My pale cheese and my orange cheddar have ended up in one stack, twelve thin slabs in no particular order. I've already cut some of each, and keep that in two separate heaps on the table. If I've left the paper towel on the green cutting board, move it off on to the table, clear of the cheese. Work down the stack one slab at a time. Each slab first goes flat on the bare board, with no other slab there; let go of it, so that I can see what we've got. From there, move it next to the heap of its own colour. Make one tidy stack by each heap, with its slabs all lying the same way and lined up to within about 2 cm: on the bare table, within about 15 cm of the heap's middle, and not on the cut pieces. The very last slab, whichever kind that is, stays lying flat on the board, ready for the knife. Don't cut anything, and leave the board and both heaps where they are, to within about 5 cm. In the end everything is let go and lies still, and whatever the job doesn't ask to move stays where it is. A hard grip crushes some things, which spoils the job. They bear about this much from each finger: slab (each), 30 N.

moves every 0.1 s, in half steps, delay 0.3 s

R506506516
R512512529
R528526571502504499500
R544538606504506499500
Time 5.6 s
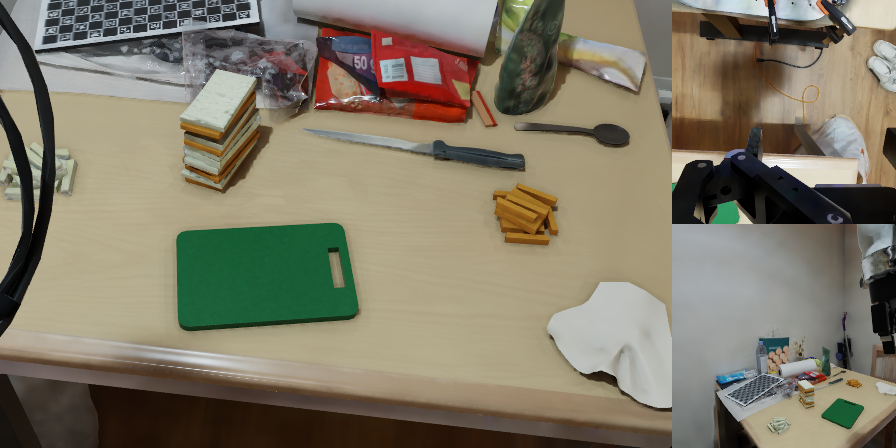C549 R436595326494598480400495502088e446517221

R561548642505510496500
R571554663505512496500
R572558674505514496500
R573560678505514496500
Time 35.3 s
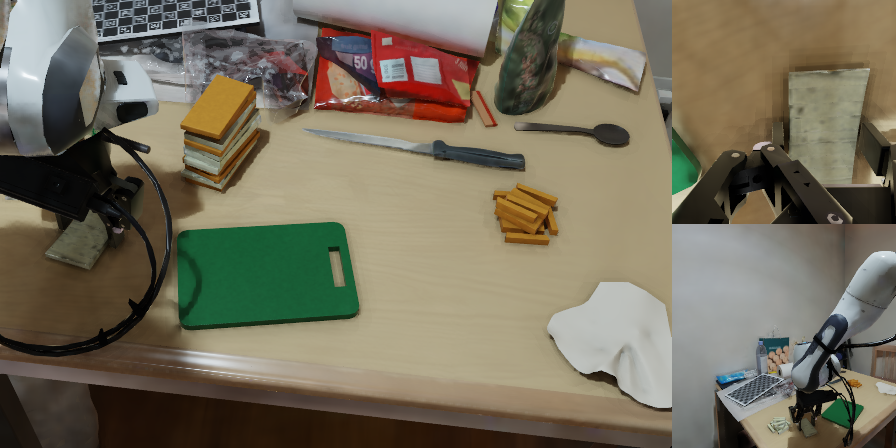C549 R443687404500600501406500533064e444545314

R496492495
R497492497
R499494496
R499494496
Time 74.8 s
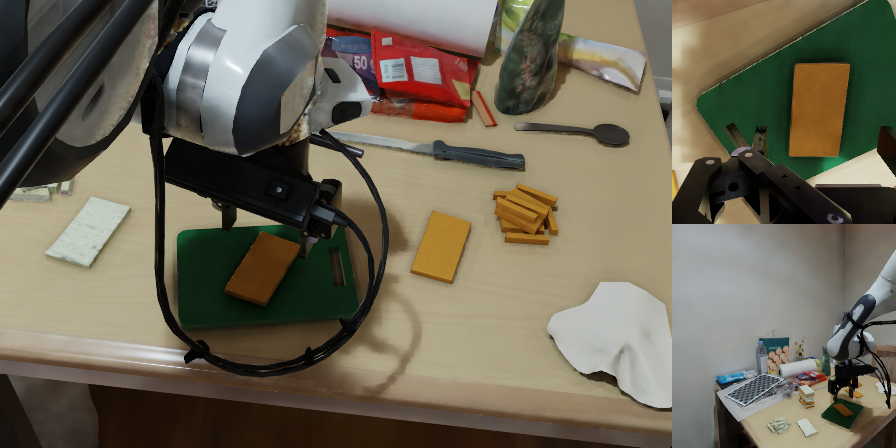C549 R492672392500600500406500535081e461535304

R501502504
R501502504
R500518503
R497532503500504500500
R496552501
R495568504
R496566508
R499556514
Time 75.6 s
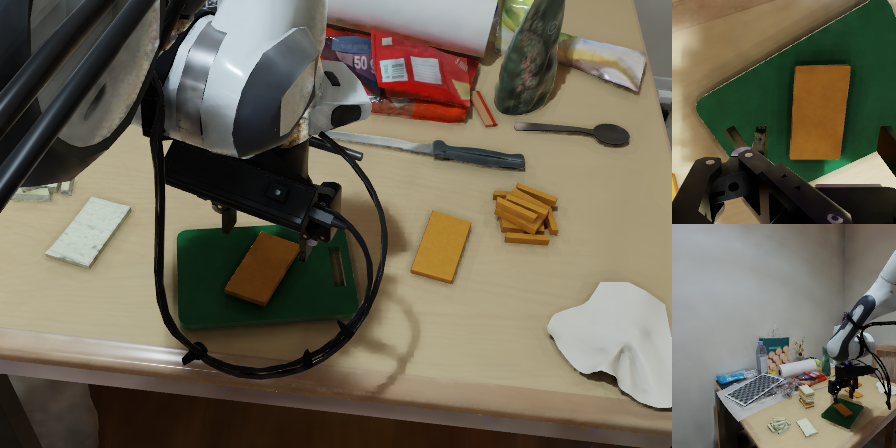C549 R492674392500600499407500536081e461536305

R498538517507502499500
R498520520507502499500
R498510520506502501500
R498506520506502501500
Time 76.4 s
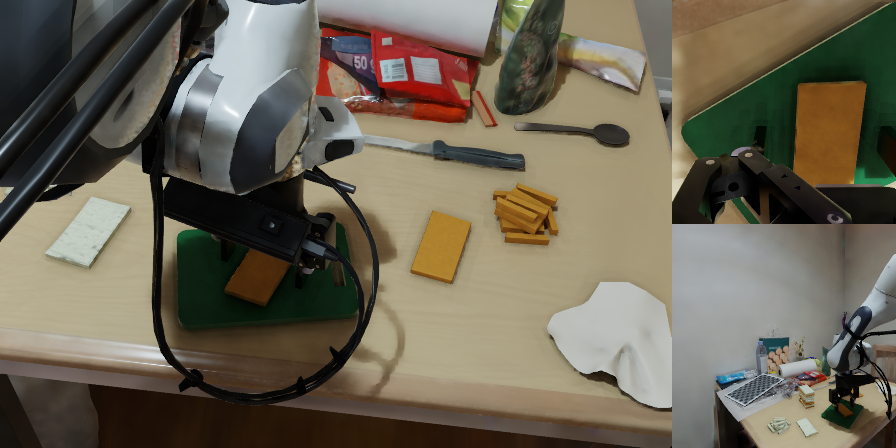C549 R492683391500600498407501537081e462540308

R498506507
R500502503
hold
hold
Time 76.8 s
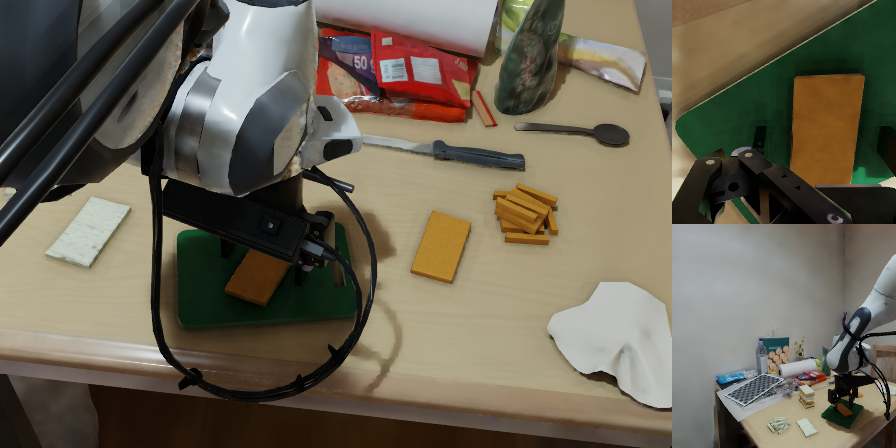C549 R492683392501600499407501537081e462541309

hold
hold
hold
R500498497500498500460
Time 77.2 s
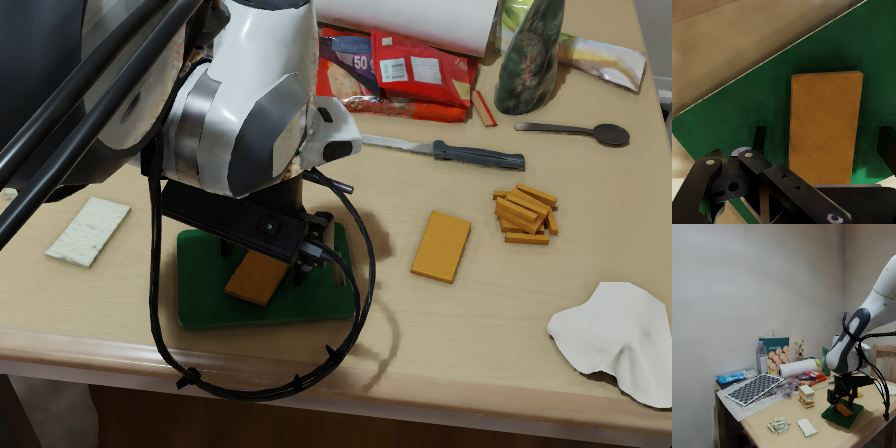C549 R492684393500600500408500538081e462541309

R500498497500498500460
R499498498500498500460
R499498498500498500467
R499498498500498500477
R500498497500498500488
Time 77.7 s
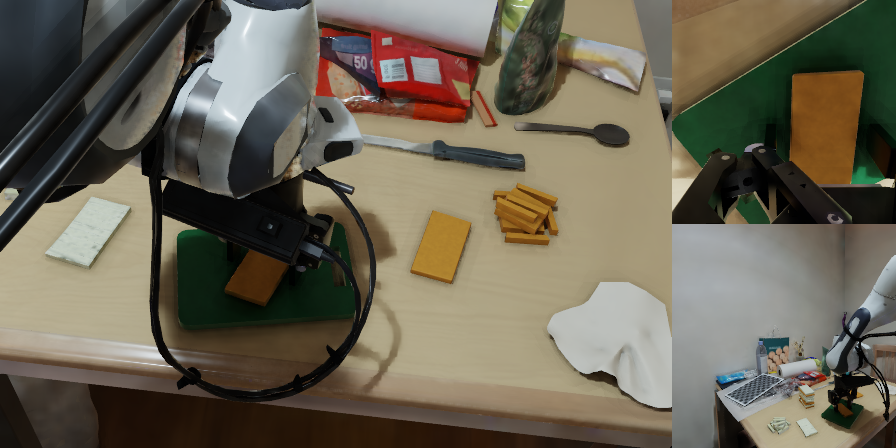C549 R492684393500600500408500538063e462541309

R500498497500498500488
R500498497500498500488
hold
hold
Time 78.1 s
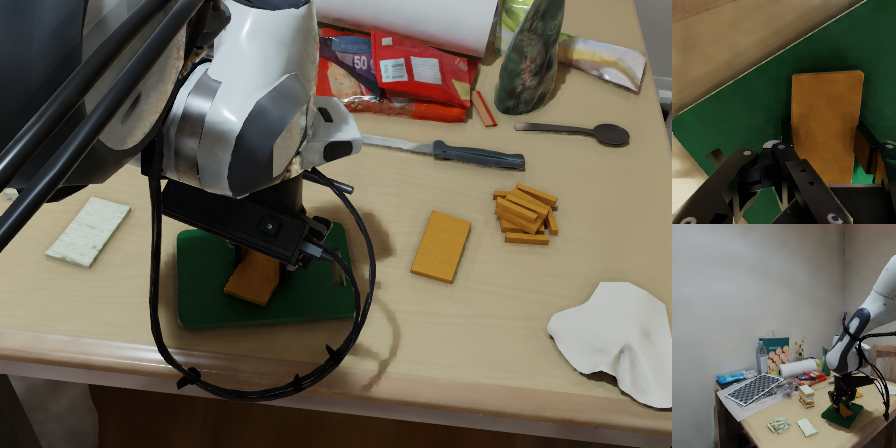C549 R492684393500600500407500538047e462541309

hold
hold
hold
hold
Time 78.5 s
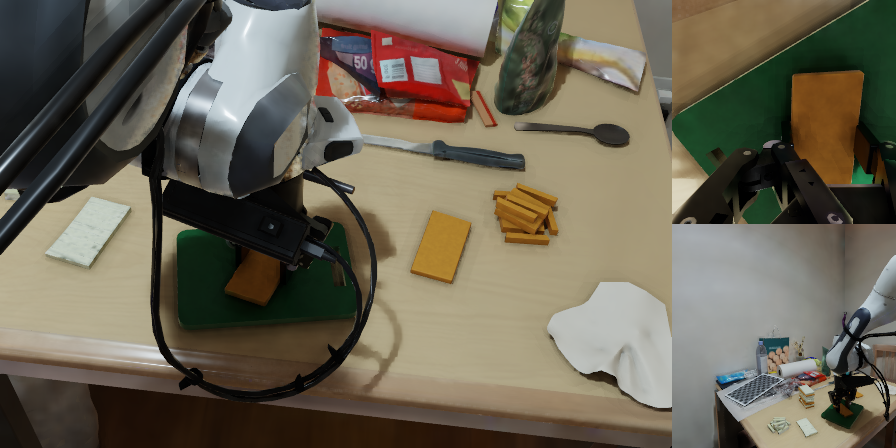C549 R492684393500600500407500537047e462541309

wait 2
R500482497
R500466497
R531444506
R561428511
R609440518496498501490
R646460529496496501490
R667484538496496501490
R675504547493494501490
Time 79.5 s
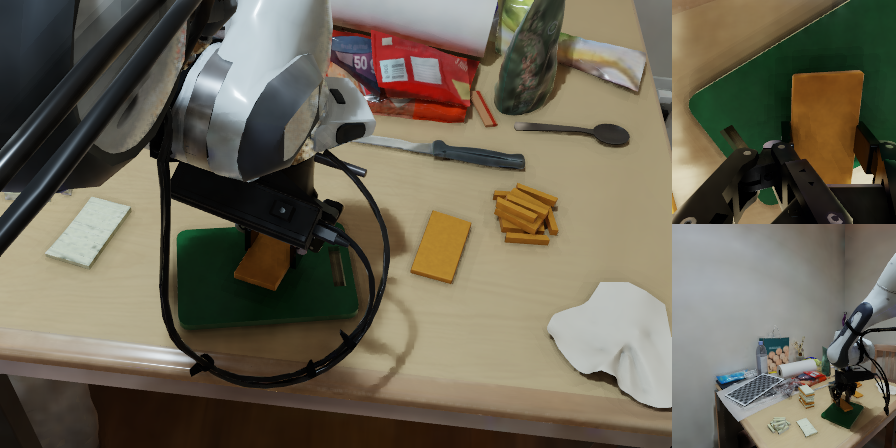C549 R496677395500600502407499537047e464539307

R663520552493494501490
R651528559493494501490
R626544557494496499490
R607554554496496501490
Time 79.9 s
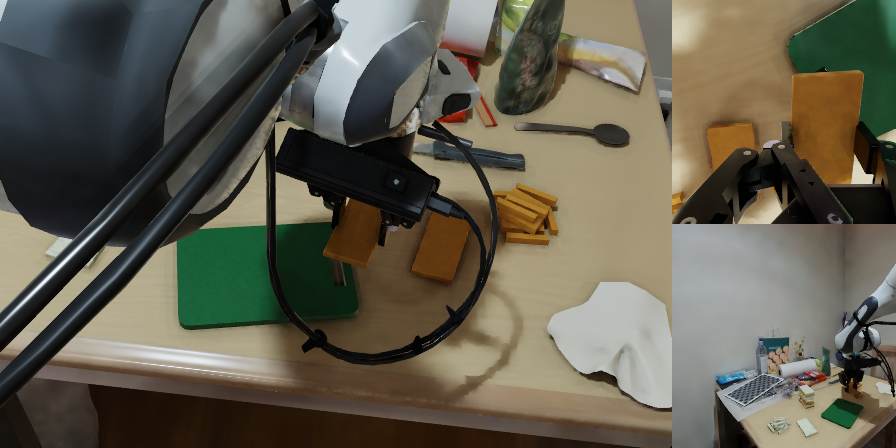C549 R520670397500600503407499535047e472542307

R569568542496498501490
R538578533494498502490
R513570528
R501556523
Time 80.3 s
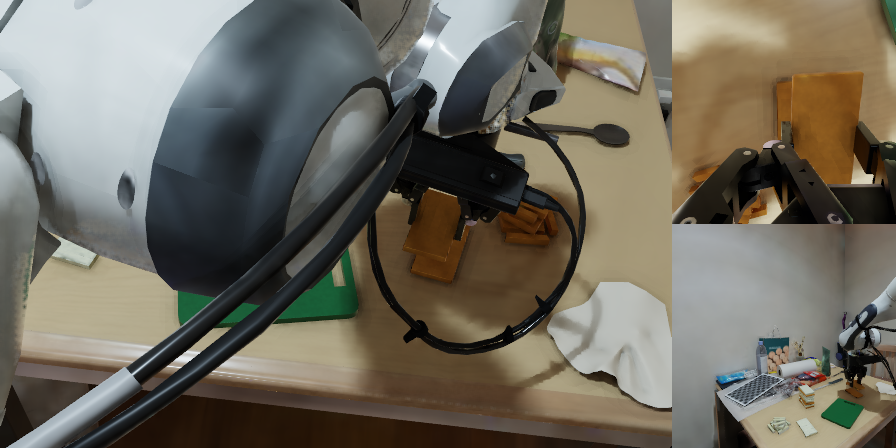C549 R539673402501600502406500534047e481553311

R498536520
R497520515
R497512515
R495510512
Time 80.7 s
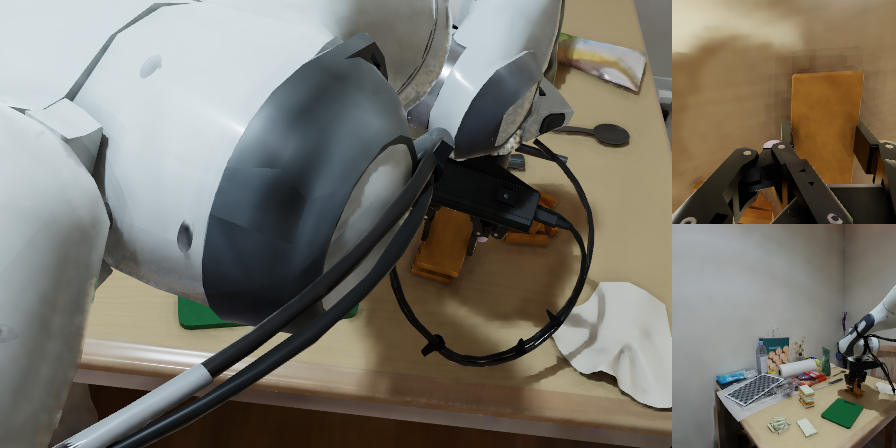C549 R543682404501600501406500534047e484561314

R493510511
R495512509
R495512509
R498508510
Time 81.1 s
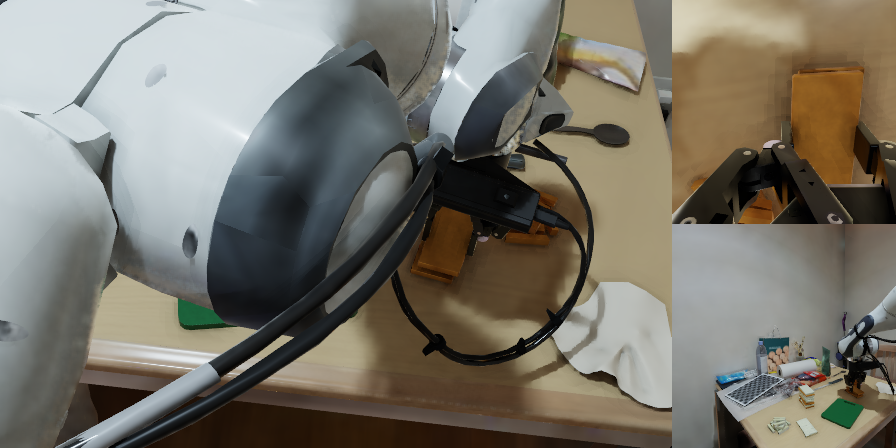C549 R543682405501600501406500533047e484562315

R498506507
R501500504
hold
R503498497
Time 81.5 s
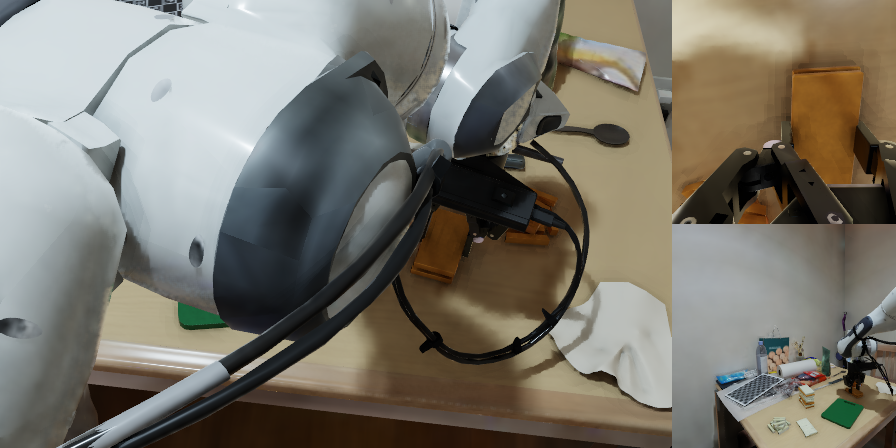C549 R542684406499600500406499533047e485564316

R503498495
R502498496
R502498496
R499498496
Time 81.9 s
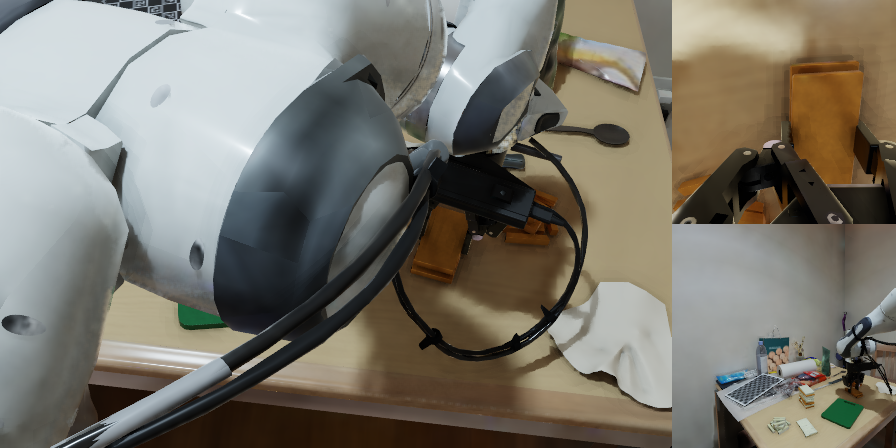C549 R542684406499600500406499533047e484565316

hold
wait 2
R497500497500500500535
R497500497500500500535
R497500497500500500534
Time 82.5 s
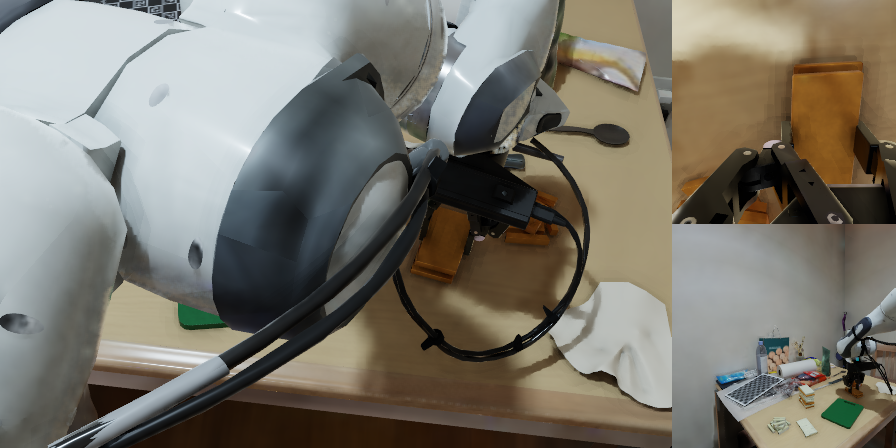C549 R543684406500600500406500533047e484565316

R497500497500500500524
R497500497500500500514
hold
hold
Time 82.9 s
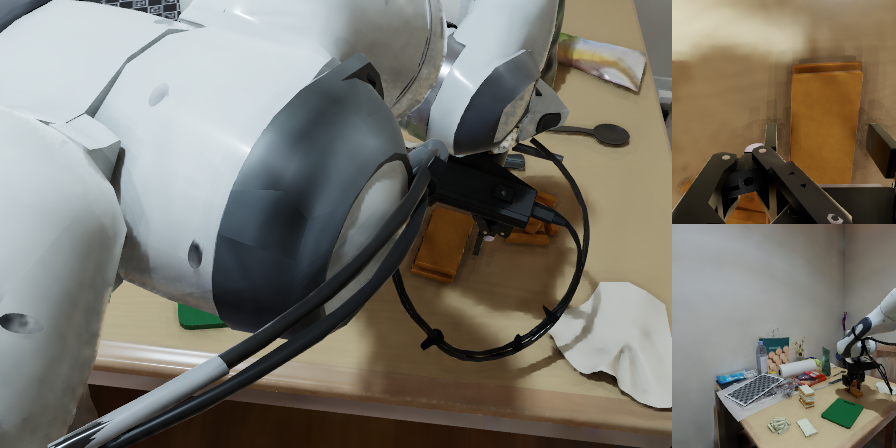C549 R543684406500600500406500533073e484565316

hold
R500496500
R500496500
R500496500
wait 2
R501482502
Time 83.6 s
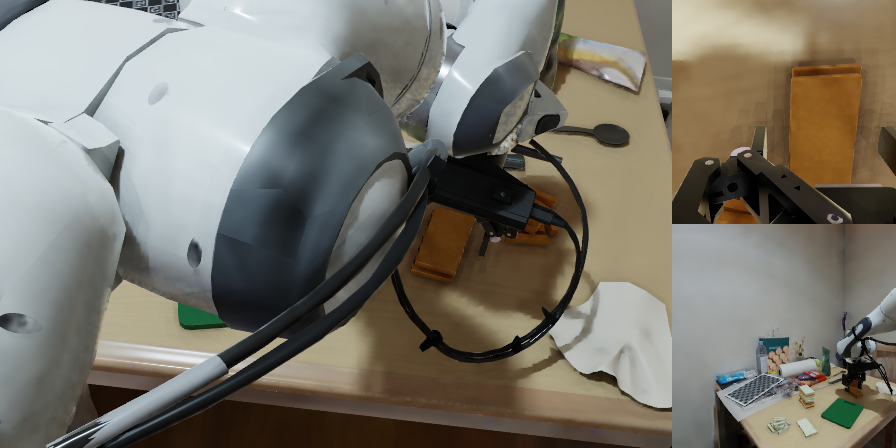C549 R542684406499600499406500533082e484565316

R501466502
R475438513
R445414522
R397412539498502501500
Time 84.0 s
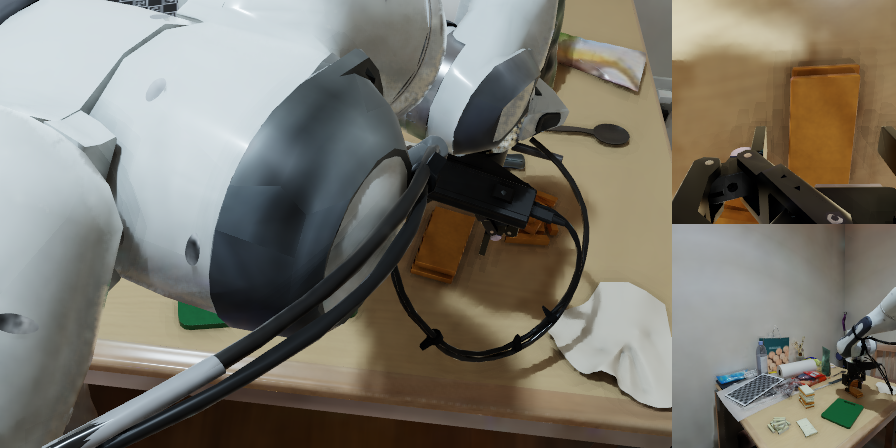C549 R543683406500600500406500533082e484564316

R362420550496506501500
R342434554496510501500
R339444556496510501500
R343454555494510499500
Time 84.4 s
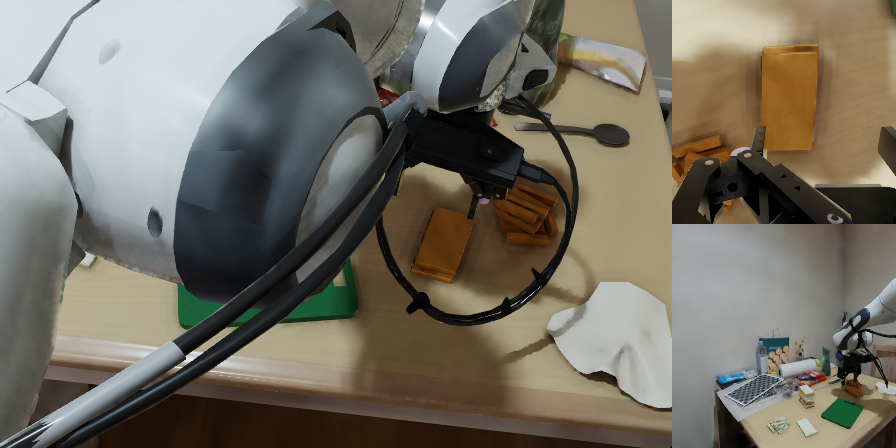C549 R535672411500600502405499532082e479558315

R350458555494510499500
R353466558496512498500
R356472565496512498500
R369488565496510498500
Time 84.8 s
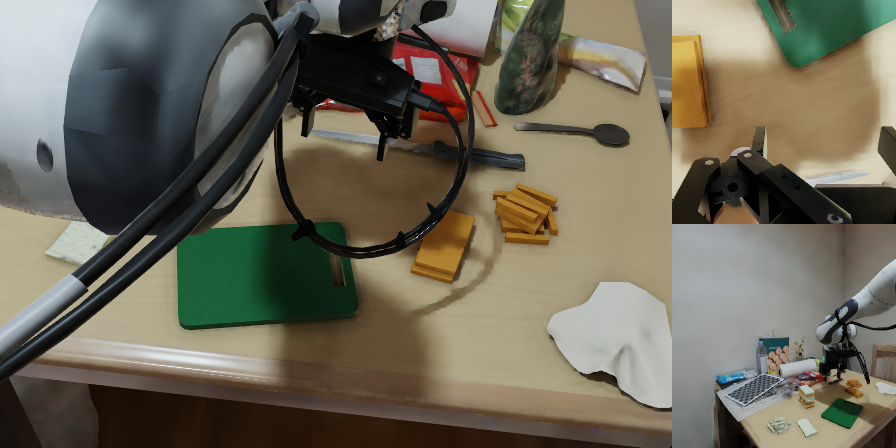C549 R509663422499600502406498533082e469553316

R381502563495508497500
R423536551496508495500
R461566540496508495500
R496572529496508495500
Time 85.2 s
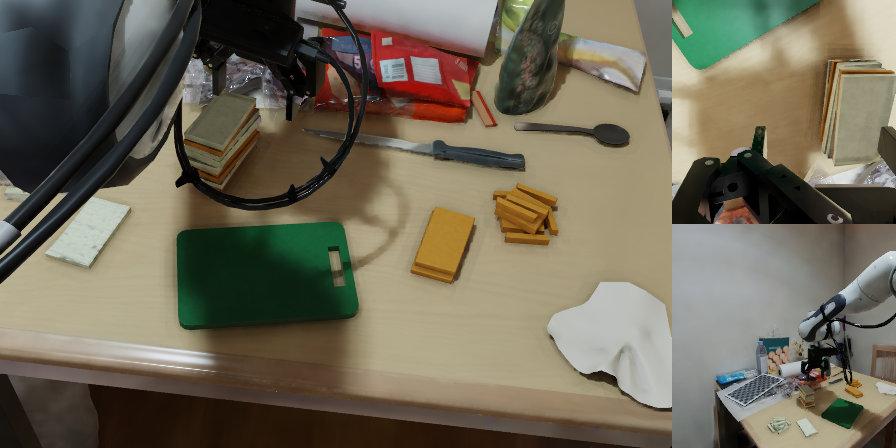C549 R484658430498600501407497536082e460553318

R515566524499506496500
R519544526501506494500
R517524527502506496500
R516512526502506496500
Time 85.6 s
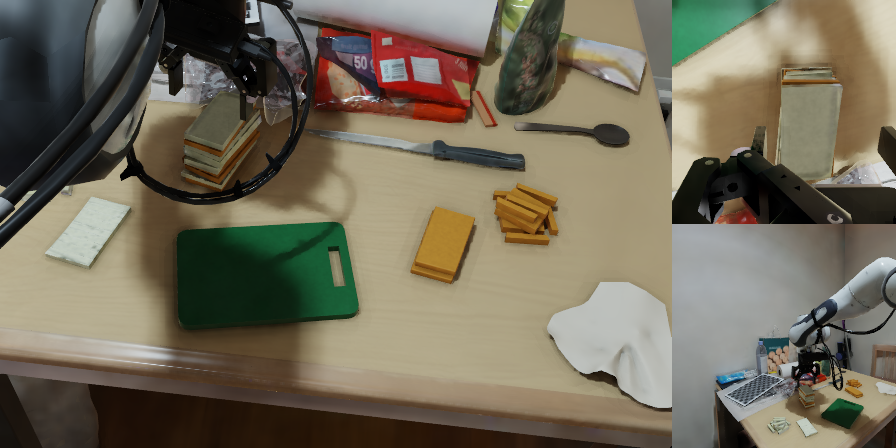C549 R474663432498600499407498536082e456557321

R516508526502506496500
R515510521502506496500
R514512520502506496500
R513512518
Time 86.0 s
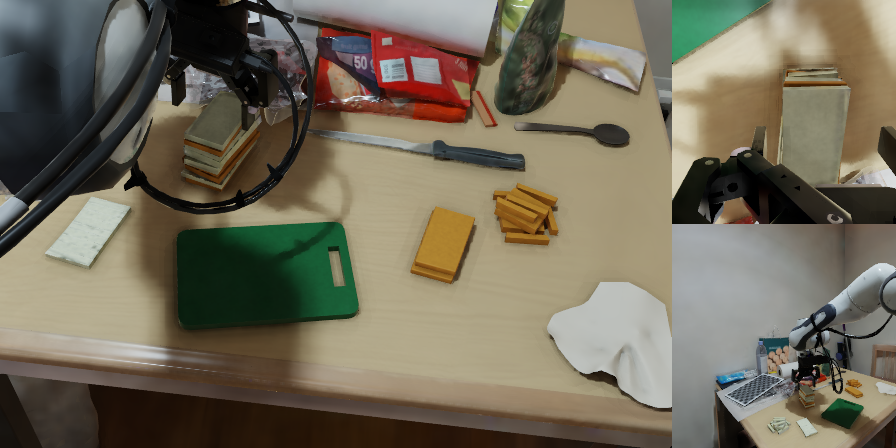C549 R475666433498600499407498537082e456560322

R507504518
R503496516
R499492511
R497492505
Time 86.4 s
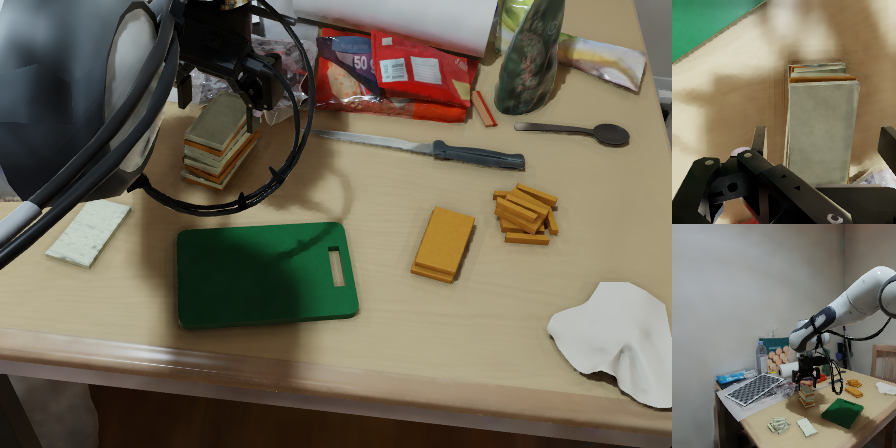C549 R476668434500600499408500539082e457561323

R497494500
R499498496
R499500493
R499500493
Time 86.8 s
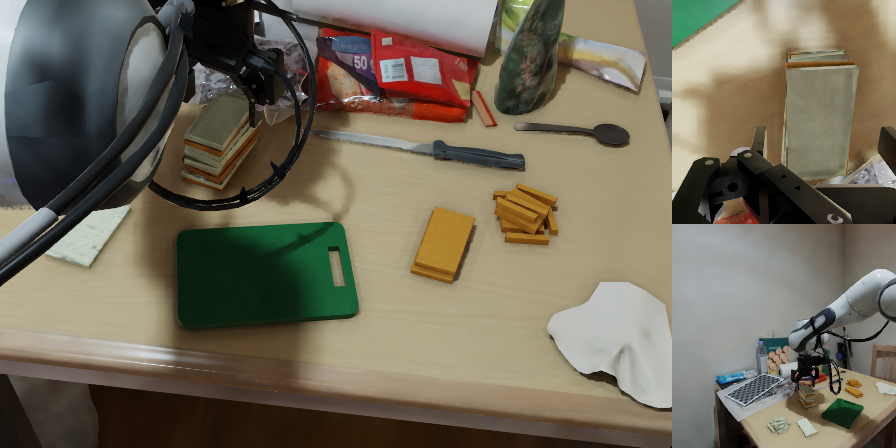C549 R477668436500600501408500539082e457563324

R499500493
R499500493
R499500493
R501500494
R499500496
R499500496
hold
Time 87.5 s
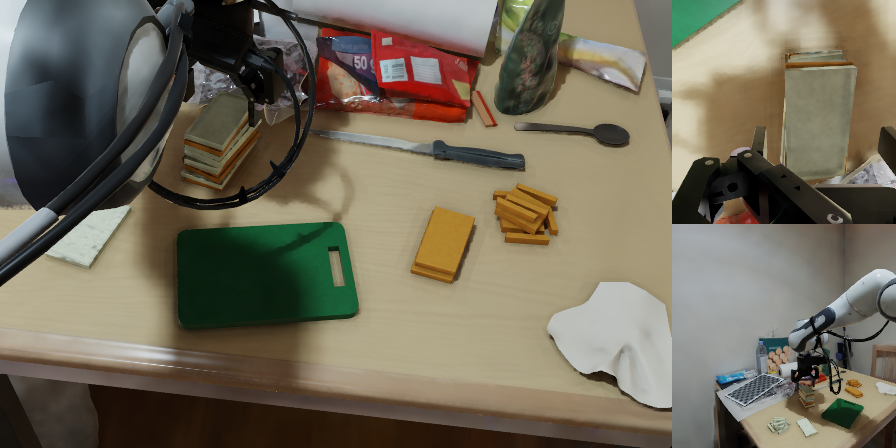C549 R476668436500600500408500539082e457563324

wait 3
R500496500
R500496500
R500496500
R500496500500498500460
R500496500500498500460
R500496500500498500460
R499498498500498500465
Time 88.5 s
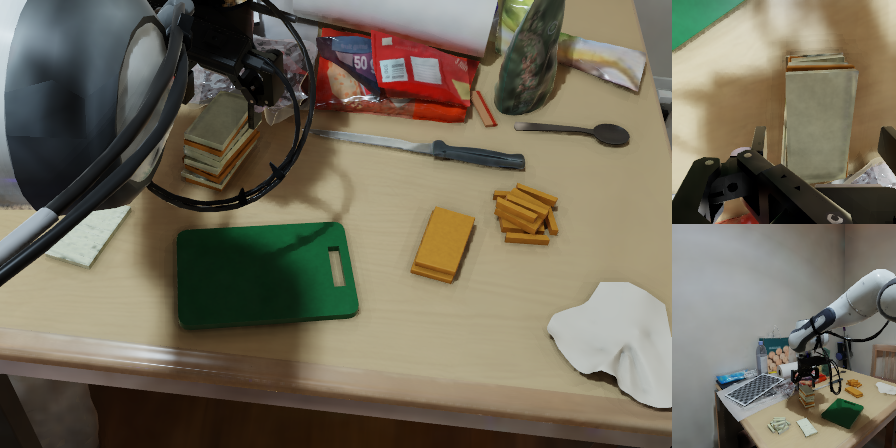C549 R476668436500600500408500539081e457563324

R500500497500498500475
R499500498500498500486
R499502498500498500489
R499502498500500500490
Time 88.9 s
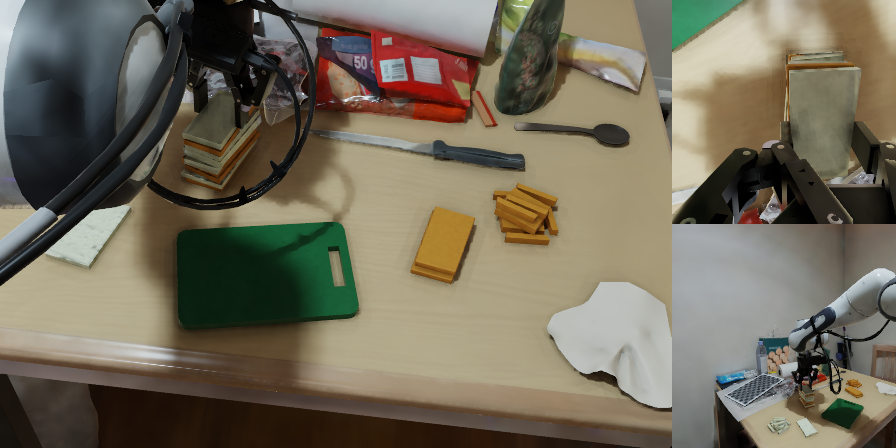C549 R477668436500600500408500539046e457563323

R499502498500500500490
hold
hold
hold
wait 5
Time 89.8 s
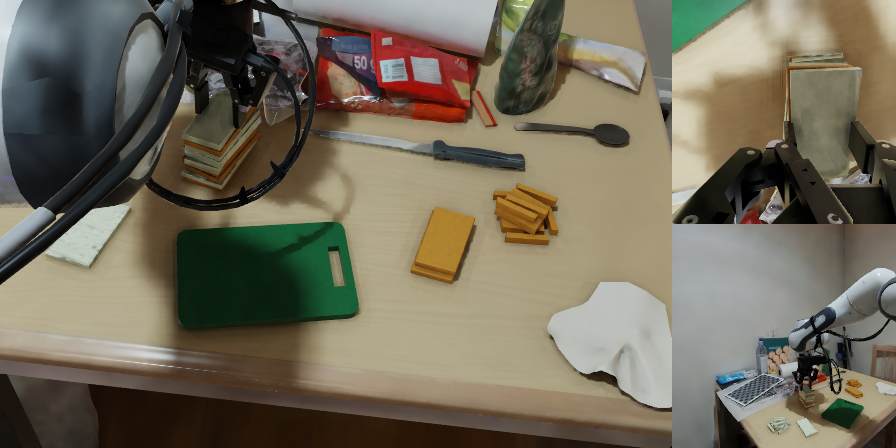C549 R476667435500600500408500539044e457562323

R500490500
R500478500
R501462502
R501446502
R503446500
R502452496
R503468495
R503482495
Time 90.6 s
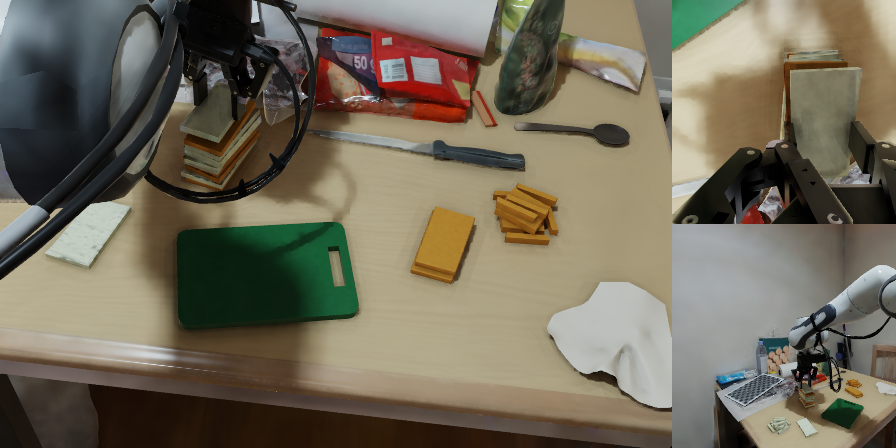C549 R476664436500600501408499539044e457561323

R503492495
R505494496
R505494496
R504492499
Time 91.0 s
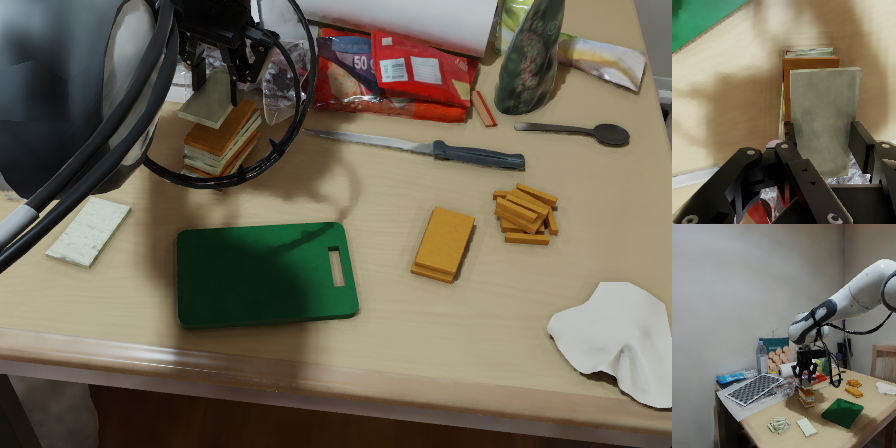C549 R476660436500600501408499539044e457559322

R503492500
R503494503
R501496504
R501500504
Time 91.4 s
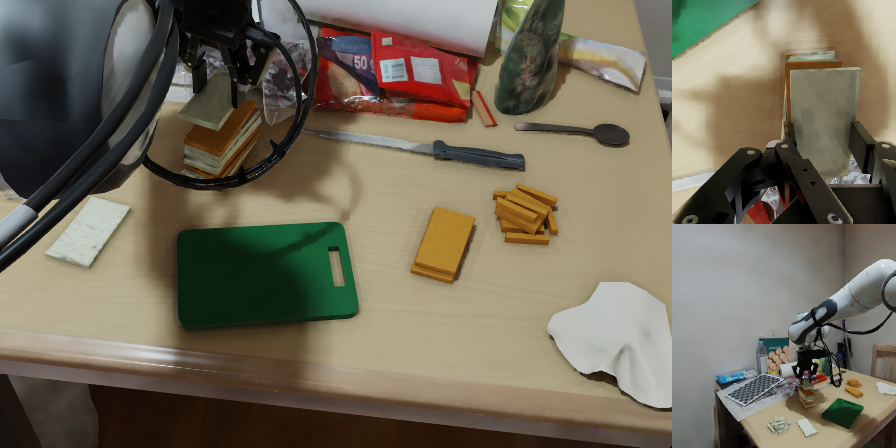C549 R476660435500600500408500539044e457558321

R501500504
R501502504
R501502504
R501502504
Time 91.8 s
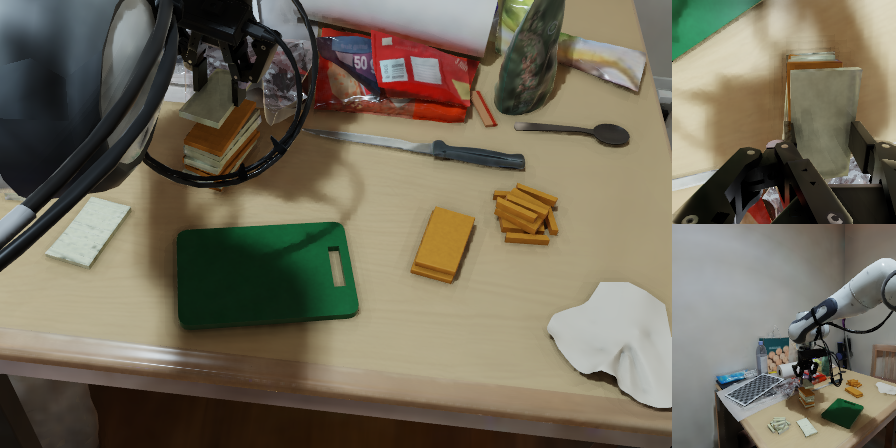C549 R476658435500600500408500539044e457558321

R500504503
R500504503
R500504503
R507506486
R514508467
R531514422
R543514380500498500490
R551520343501496502490
R553522317503494503490
R545536317504494502490
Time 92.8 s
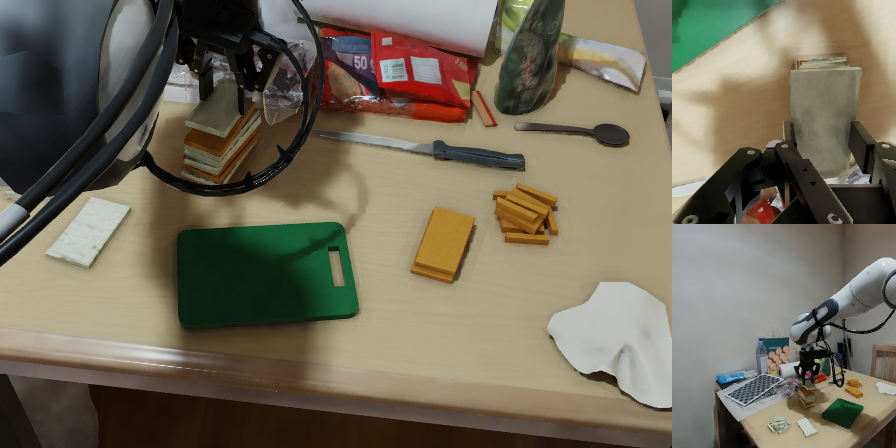C549 R479661431501600499408501539044e457556320

R536550324505496503490
R520560353505496503490
R511566379505498503490
R500562419507498502490
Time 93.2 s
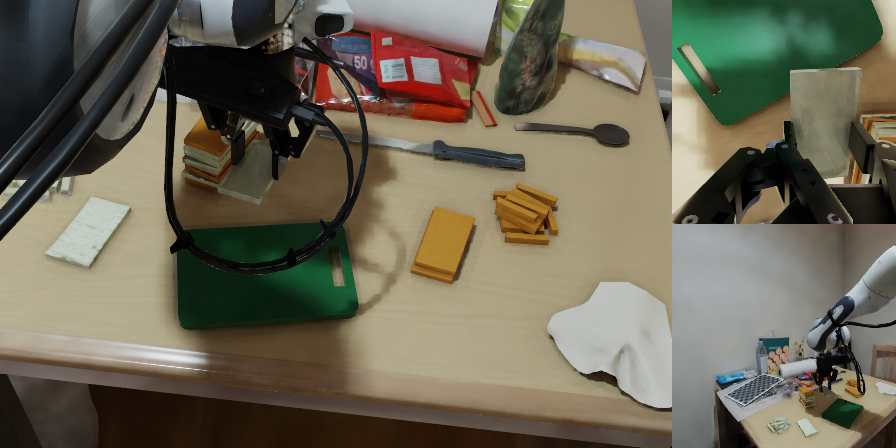C549 R490667411501600497407502537044e460545313

R493556448507498502490
R488540473508500504490
R490532488508500504490
R490520498508500504490
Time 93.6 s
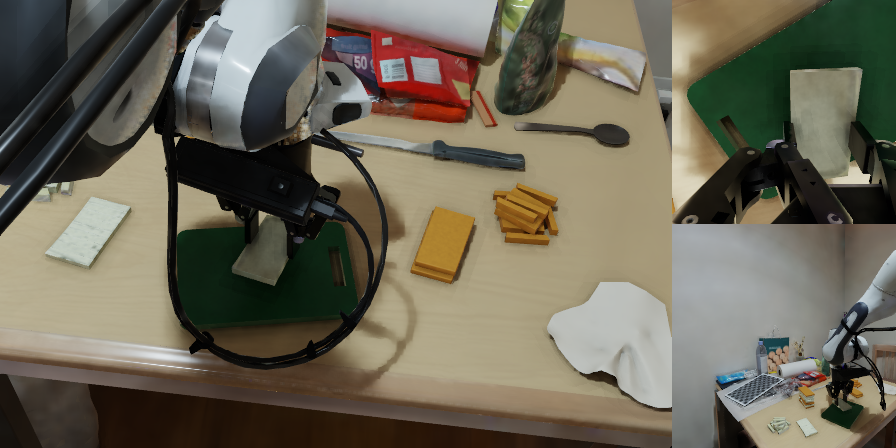C549 R494678395501600497407502536044e461541309

R490512501507500505490
R490508501507502505490
R490508501507502505490
R490508501507502505538
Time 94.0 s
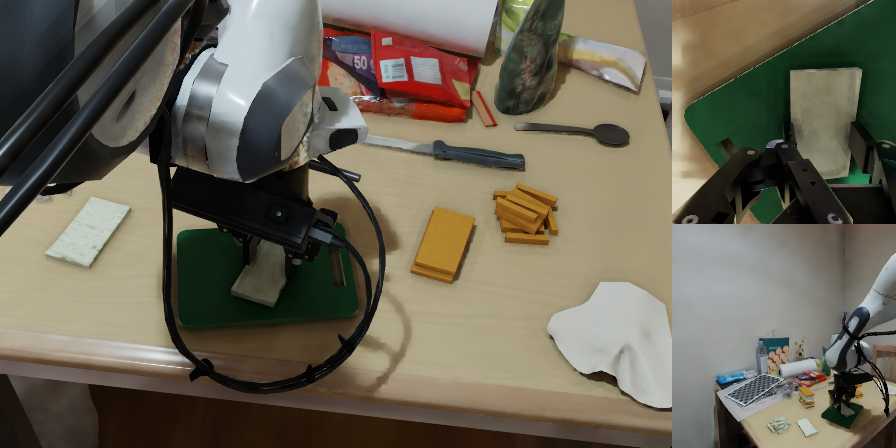C549 R494682393502600497407503535044e462541310

R490508501507502505538
R492508499505500503538
R495506497504500502528
R497500497503500500517
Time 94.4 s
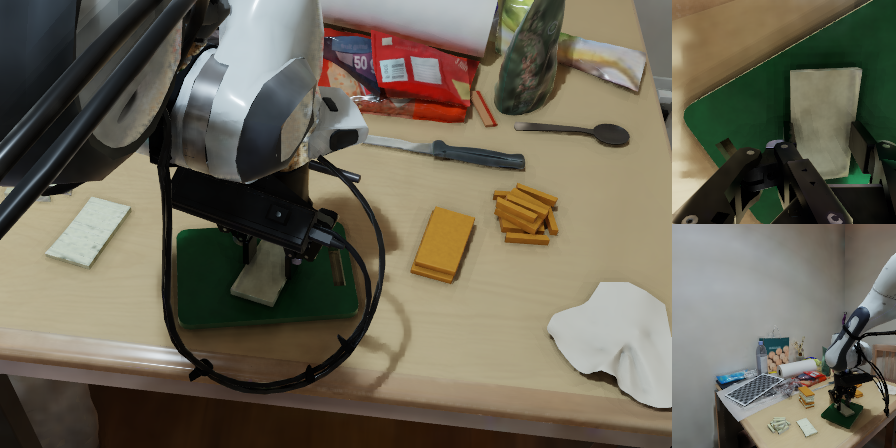C549 R493682393501600498407502536049e462541310

R499498498501500502508
R499494498
R500494500
R502494499
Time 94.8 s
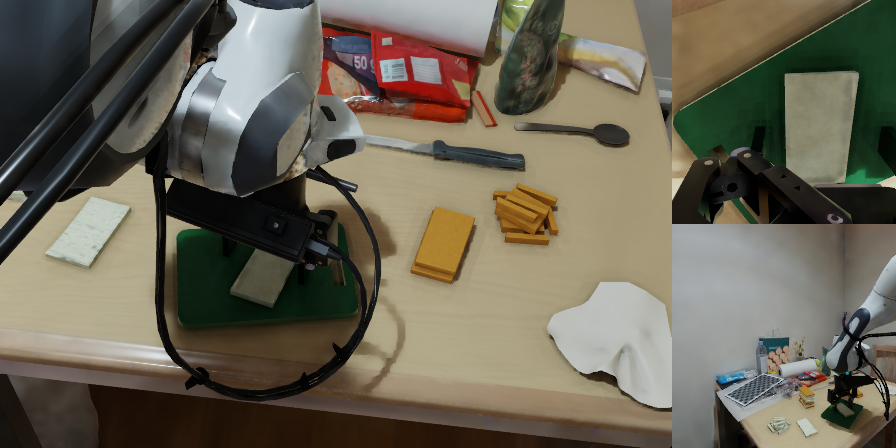C549 R492684393500600500407500536082e463542310

R499494498
R499494498
R499494498
R499494498
R499496498
R499484496
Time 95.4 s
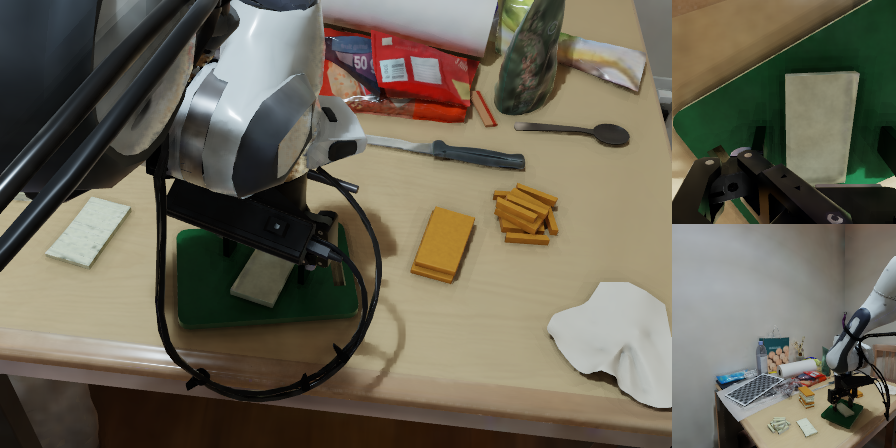C549 R492684393499600500407499536082e463542309

R499472496
R498454494
R498440491
R498444488
